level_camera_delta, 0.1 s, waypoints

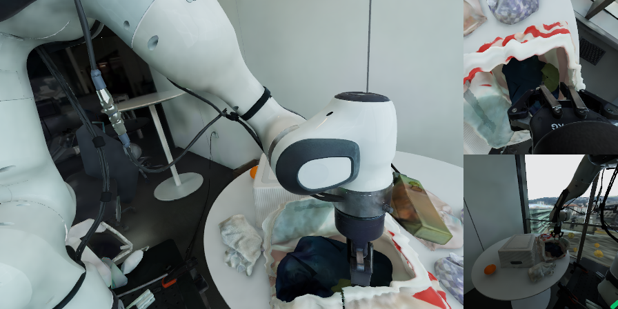R 163 429 313, 1 100 0, -38 0 -92, 45. Camera 556, -8 40 92, 98 20 0

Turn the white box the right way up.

R497423503501502501500
